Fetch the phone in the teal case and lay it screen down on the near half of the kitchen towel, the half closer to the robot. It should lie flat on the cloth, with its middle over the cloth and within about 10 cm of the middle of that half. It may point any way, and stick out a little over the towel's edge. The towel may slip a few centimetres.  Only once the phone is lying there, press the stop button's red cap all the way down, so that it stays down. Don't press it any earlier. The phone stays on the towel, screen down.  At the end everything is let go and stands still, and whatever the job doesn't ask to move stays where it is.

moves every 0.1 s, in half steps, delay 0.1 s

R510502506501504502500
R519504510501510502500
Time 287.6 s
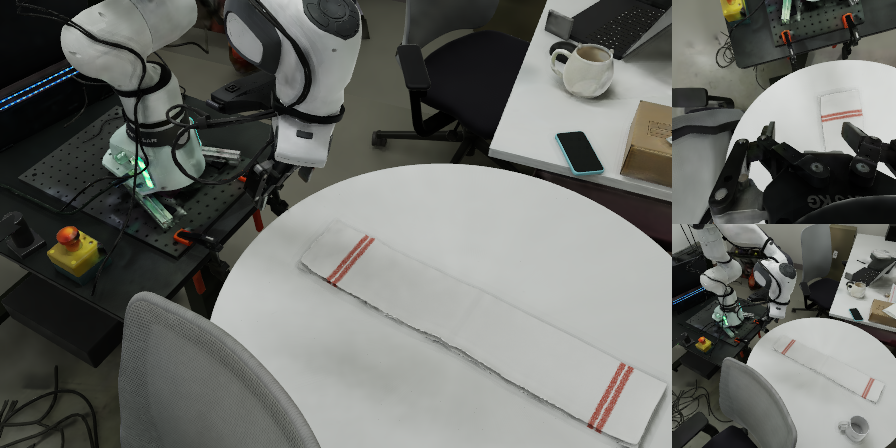C546 R476673431474595515570508571088e416563501

R542508523504520503494
R563512532506530503494
R593516545510544506490
R612518551514552508494
R629520557516560509488
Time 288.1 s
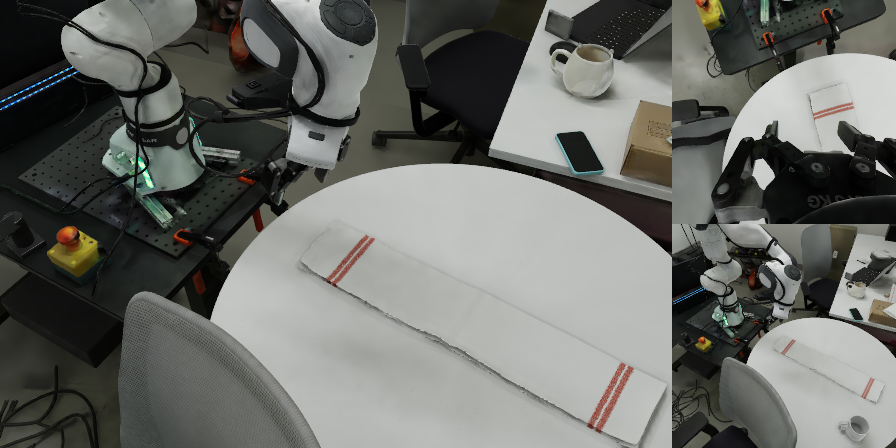C546 R484675436477595521580507560078e420564499

R638524561519564510493
R642524564521566509488
R642526564523566508493
R642524564523566505488
R644524563523566505493
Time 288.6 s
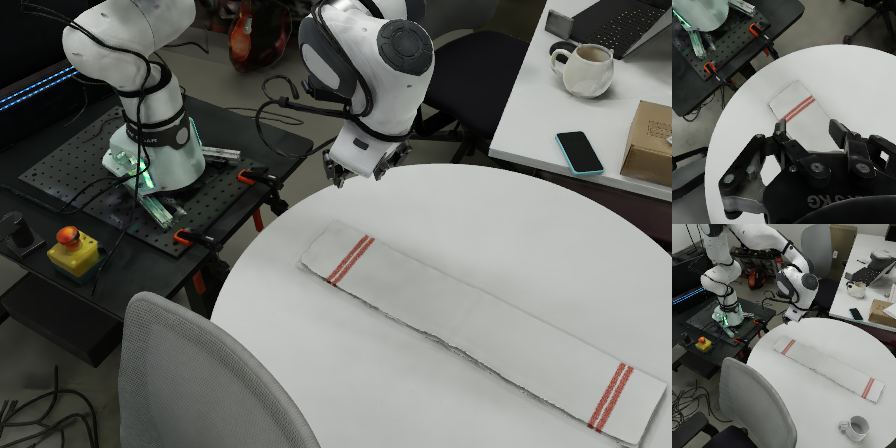C546 R506680447485592536596505529061e431568493

R646526564523566501488
R652530561521564500493
R653532563521564497489
R653534563521564497494
R654536564522564495489
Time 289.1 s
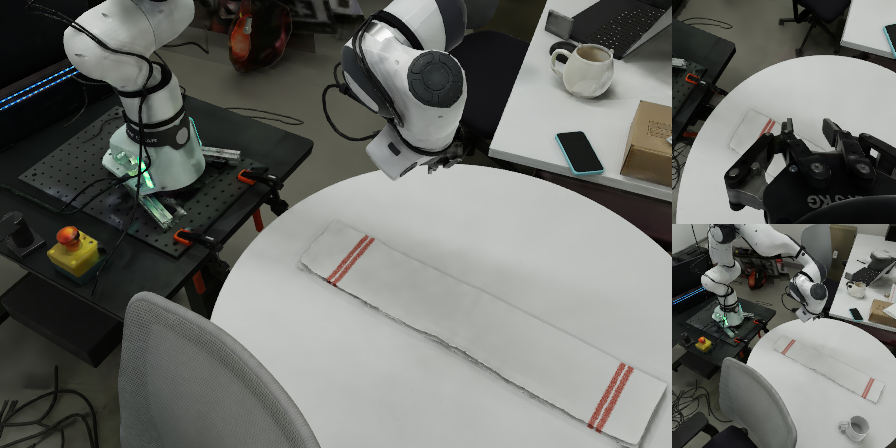C546 R534686462505585552599503486043e443574488

R653536563521562493493
R655538563520562491489
R655540563520560491493
R656544565519558489489
R659546566520556487493
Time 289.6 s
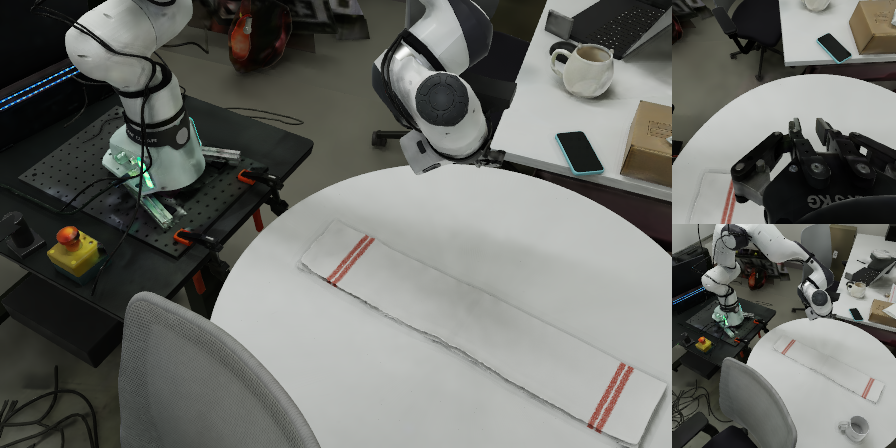C546 R558693474529578556589500454027e451578487

R661552565520554487490
R662558564520552487495
R664564563519546485491
R669572563518542483495
R670578562517538481492
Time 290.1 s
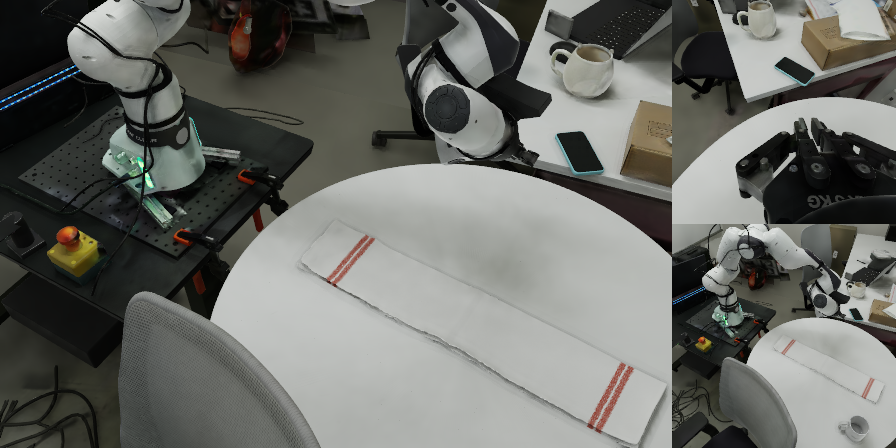C546 R587704490554567550568500426012e465590488

R673584558516536480500
R671590555514532479494
R671594550514532479500
R654592541510528481495
R641588533508524482500
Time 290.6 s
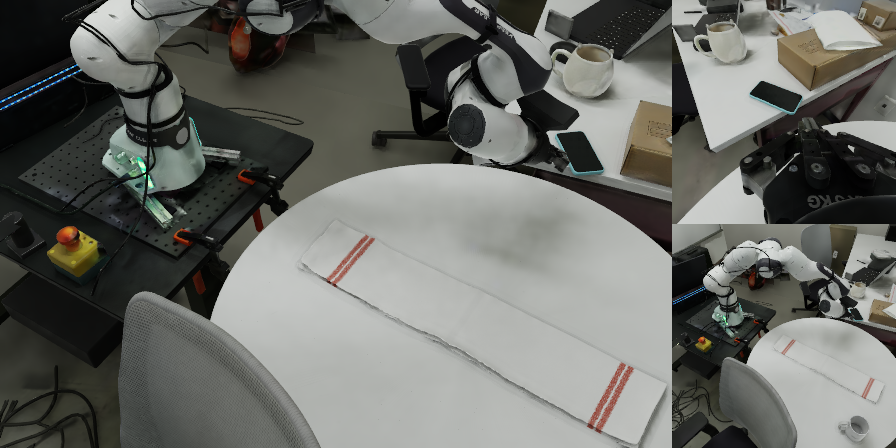C546 R611716503568558545554501416003e479609489

R613574518506518485500
R593560508505516488500
R566534496501512490500
R547514490502510492500
R534500486502508495500
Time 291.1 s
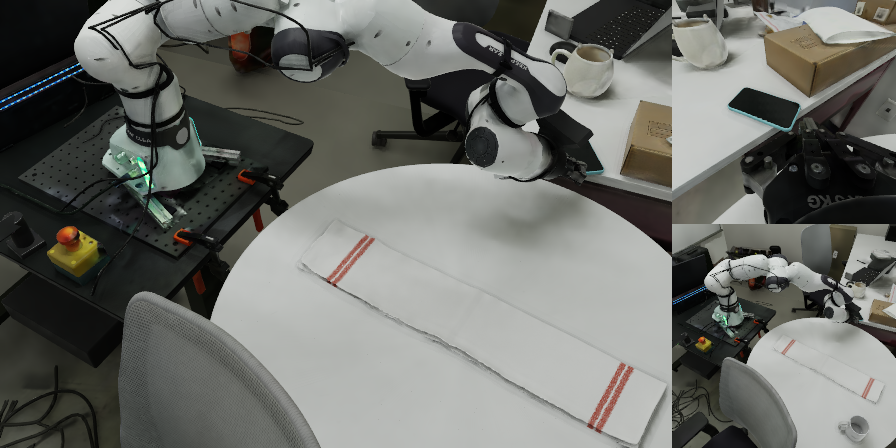C546 R627731510575552541548501412000e488634495

R526494488501508497500
R519494492501506497500
R514496497
R509500500
R506504499
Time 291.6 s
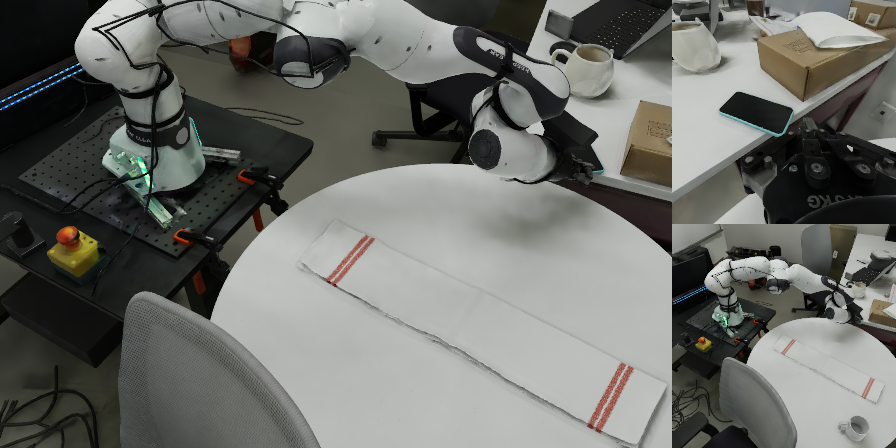C546 R630730508577550540546500411000e488637496

R503504501
R502502499
hold
hold
hold
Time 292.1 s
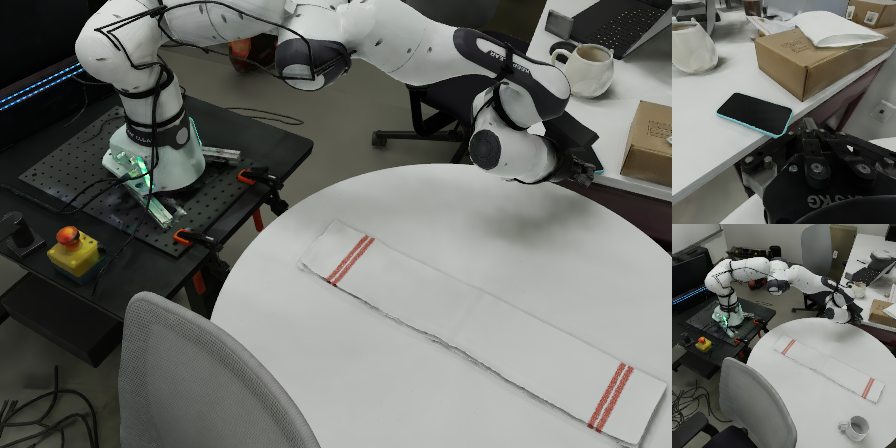C546 R631731508577550539545500411000e489639497

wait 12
R502502504
R506506506
R514516513
R525526521
R534540525
R539554526
R537554521
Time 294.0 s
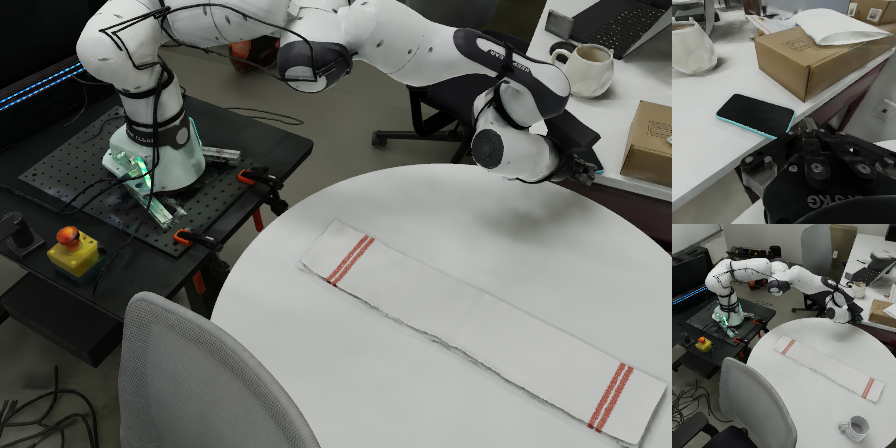C546 R632732510577550539544502410000e489641498

R531550515
R524534507
R519518501
R515506499
R512502498
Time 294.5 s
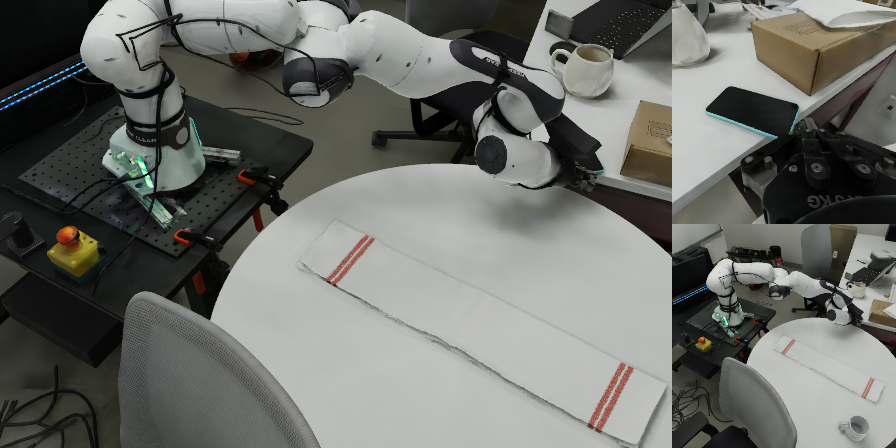C546 R636740513577551538544501410000e489653504

R510500501
R506504503
R505506504
R502506504
R502504504
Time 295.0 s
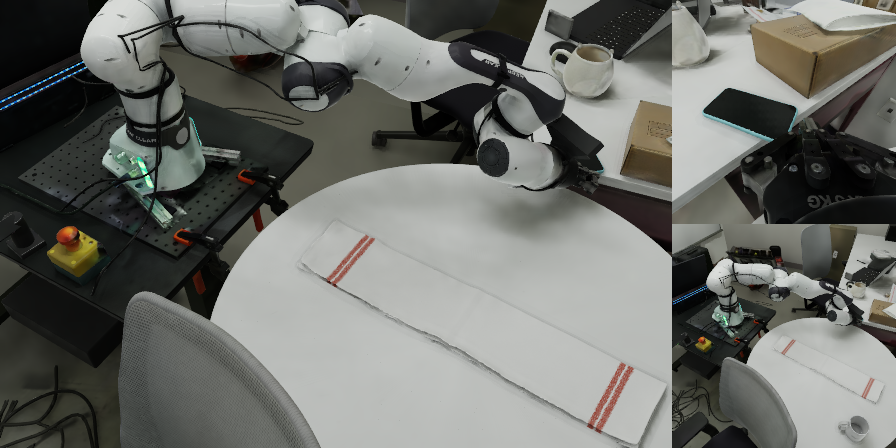C546 R637740512577550539544501410000e489656505

hold
hold
hold
hold
hold
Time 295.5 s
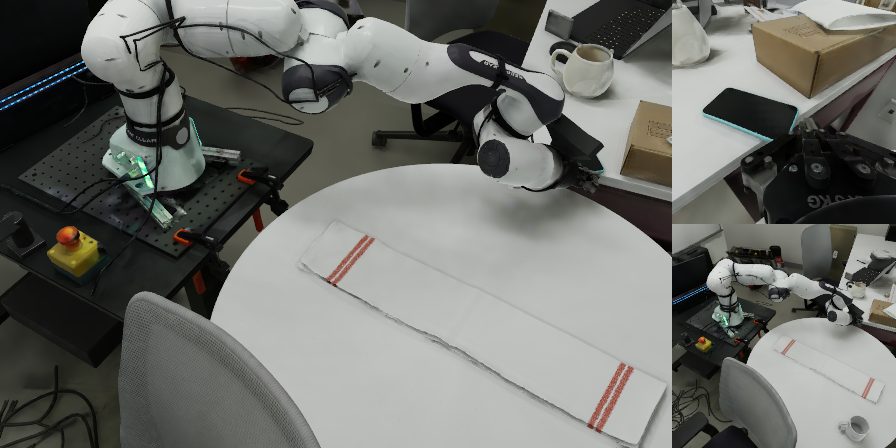C546 R637740513577550539545500411000e489657505

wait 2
R496500502
R494500506
R490500515501500502500
R483500523
R476498527
R470494528499498503500
R468490524
R464488522498498501500
R461486524498496501500
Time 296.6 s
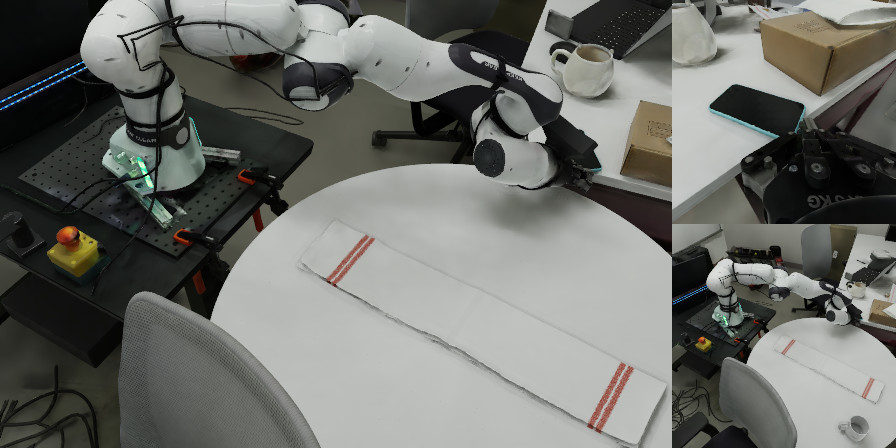C546 R635742517577550541546502411000e489655505

R458488527
R458488527
R457488530496496502500
R456490533496496505500
R457490535496496505500
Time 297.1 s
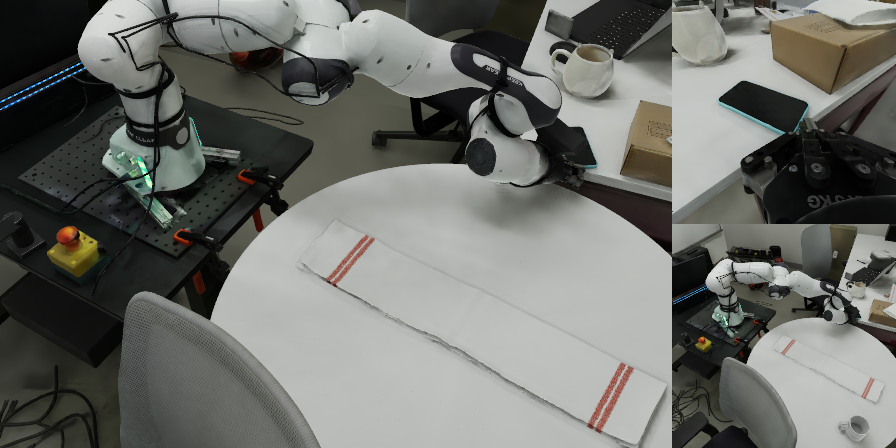C546 R631742520576549542547502412000e490649502

R457488535495496503500
R458488539496494502500
R458490544496494502500
R456490549497494504500
R454492554497492504500
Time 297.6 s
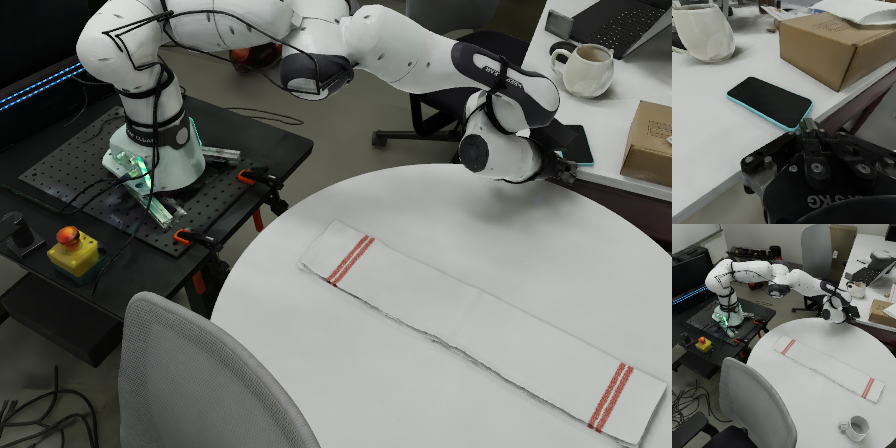C546 R628741523576549543548502412000e489645500

R456492561497492504500
R455494568497490504500
R453494573497490504500
R454498578497490504500
R454500571497492504500
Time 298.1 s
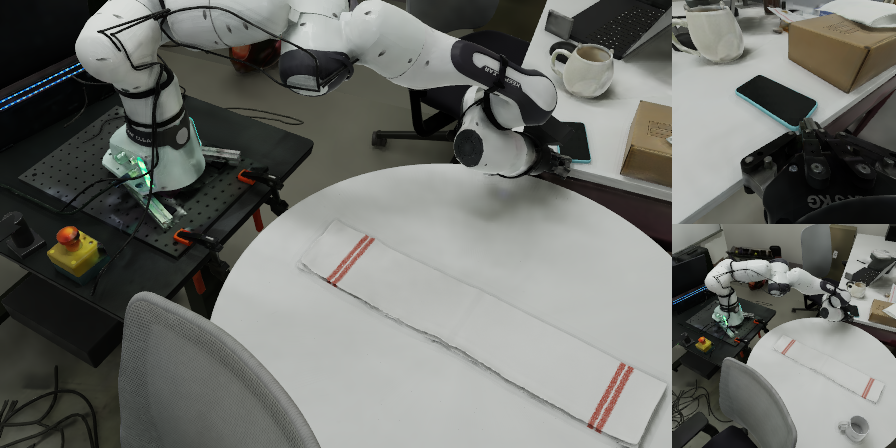C546 R625740528575549544550502413000e489642499

R456500553496492505500
R459500545496494505500
R460500540493494504500
R463500536493496504500
R466500530493496504500
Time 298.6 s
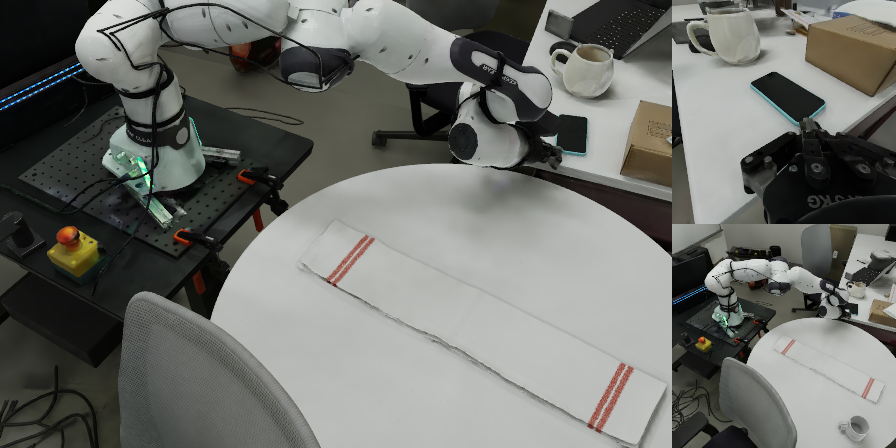C546 R622740535574548547552503415000e489640500

R469500522494496506500
R473500517494498506500
R474500514494498506500
R474500514493498504500
R474500514494498506500
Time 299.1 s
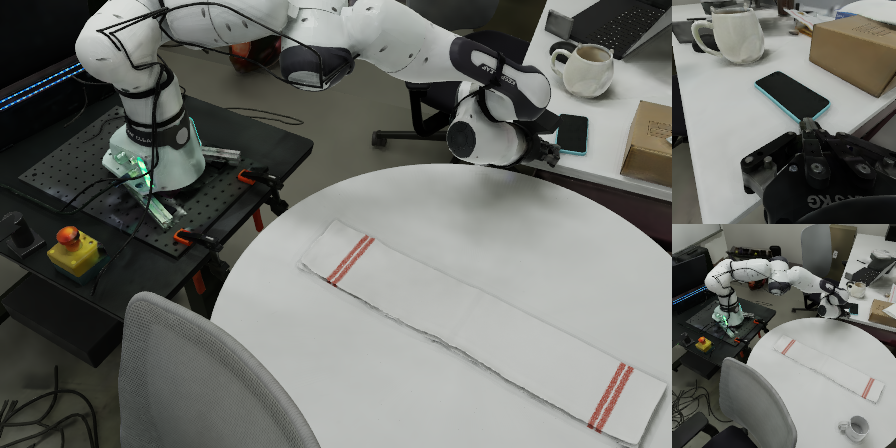C546 R621740537574548548553503415000e489640500

R474500512496498505500
R480500509
R481498506
R484498504
R488498502
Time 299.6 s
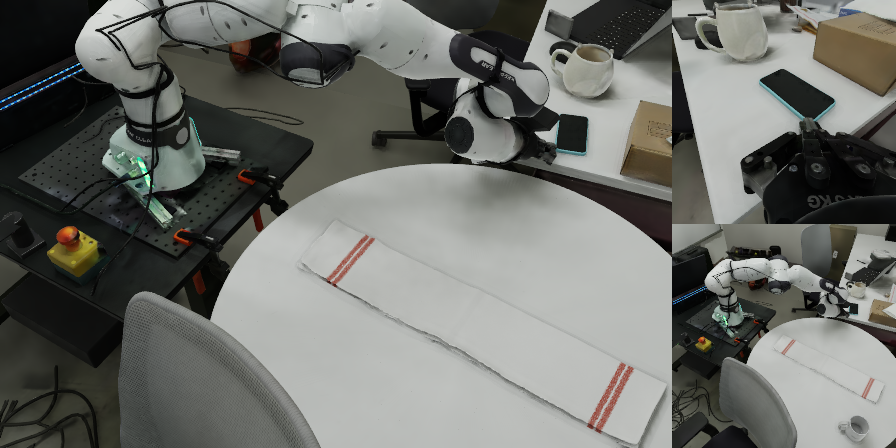C546 R619740538572550547554502416000e489638500

R493498499
hold
R503498496
R505498497
R506498499
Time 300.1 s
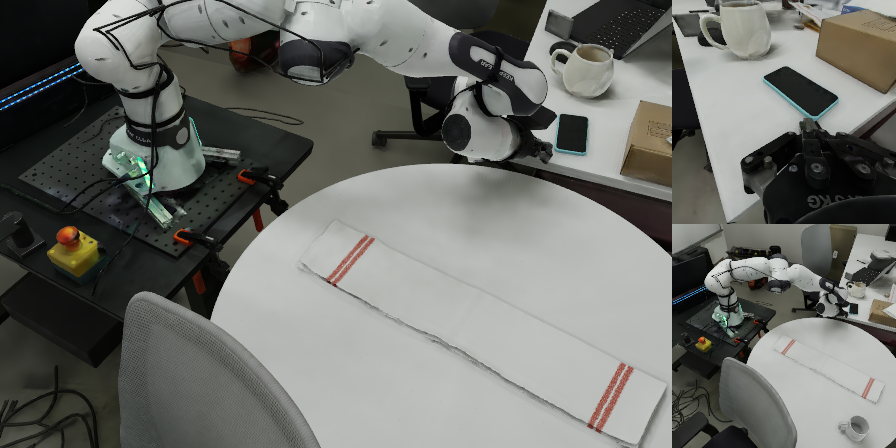C546 R617740539572551547554502416000e489636499

R506498499
R506492499
R506484499
R516470500501500497500
R527456504500498496500
R553458510500496496500
R577466515501494497500
R588486520502492499500
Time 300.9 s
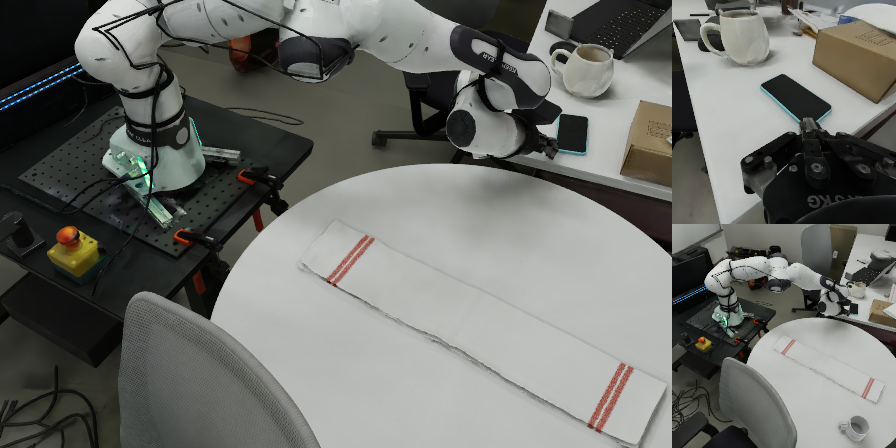C546 R619737538572550547554501416000e489635499

R593508529502492499500
R575530530
R557544526
R540538519
R529526512
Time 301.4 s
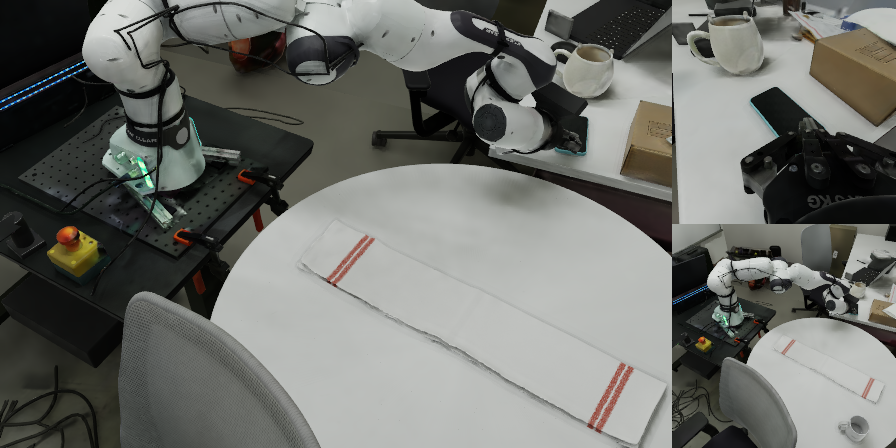C546 R631736540570552549557500418000e490645509

R523512508
R521502509
R516502512
R512504514
R511502512
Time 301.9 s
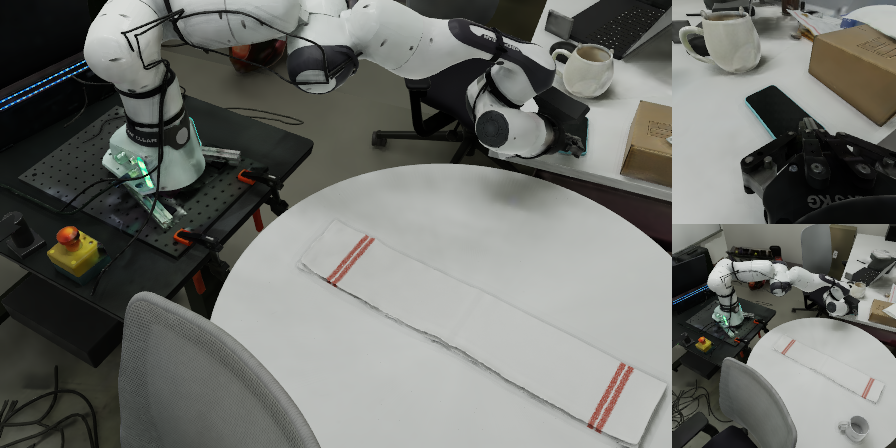C546 R633738540570551550557501418000e490650511

R510500506
R507500501
R505500497
R504500495
R502500495
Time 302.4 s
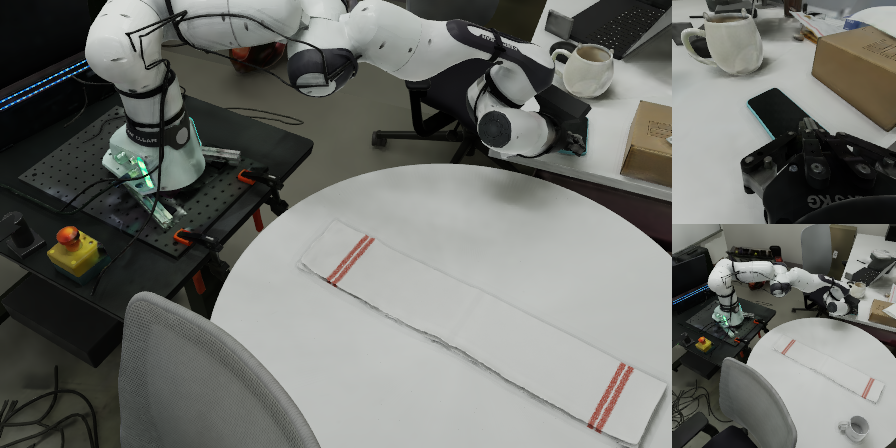C546 R634738542570550551558501419000e490653512

R502500495
R500500496
R500500496
R500502496
R500506496
R500508496
R500510496
R498514496
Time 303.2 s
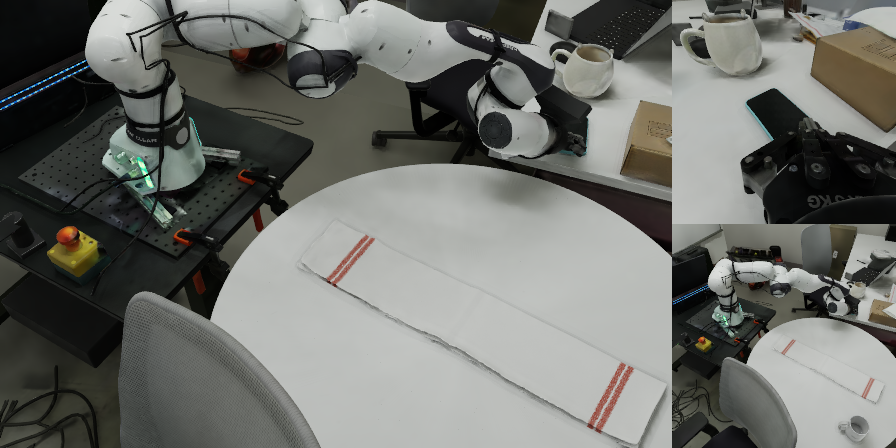C546 R635738541570549551558501419000e490654513

R498514496
R495516498
R490516499
R486518499
R479520500
R470522500
R462524502
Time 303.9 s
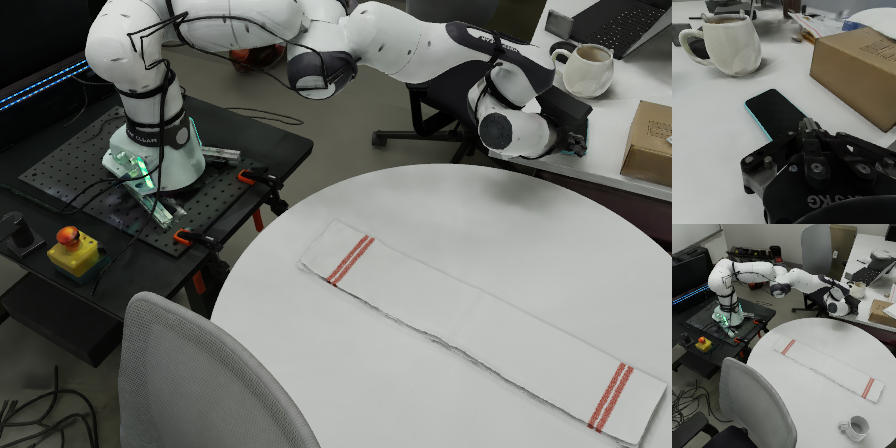C546 R635738541571549551558501419000e490654512

R449526503
R438528504
R429530504494498506500
R421528506493498508500
R416528509493498508500
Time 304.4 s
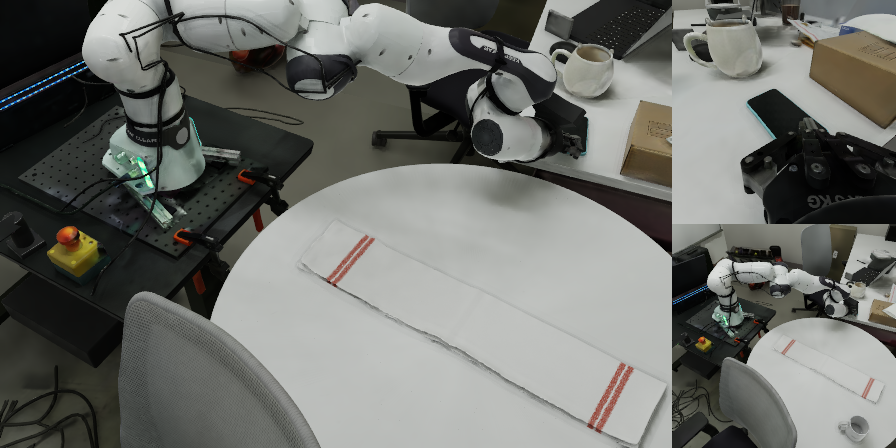C546 R633738541573545551557501418000e490651509

R411528512491498509500
R407530514491496509500
R407532514492494511500
R415532515492494511500
R417528515491494512500
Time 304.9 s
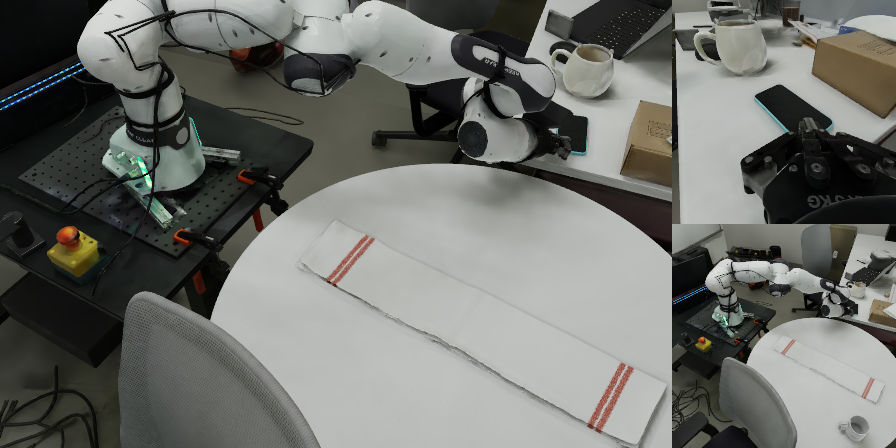C546 R628738540574544550556501417000e490645503

R420530516491494512500
R421530518491494512500
R424528519491494512500e495454478
R417530520491494512500
R419526519492494511500
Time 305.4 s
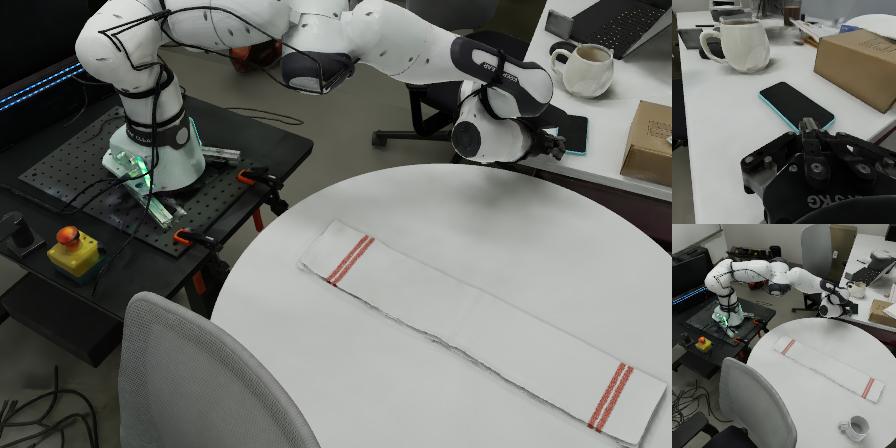C546 R624738540574544551556501417000e490642500

R424526519491494509500e494456476
R422526520491494509500
R428526519492494511500
R434526518492494511500
R446522518493494508500
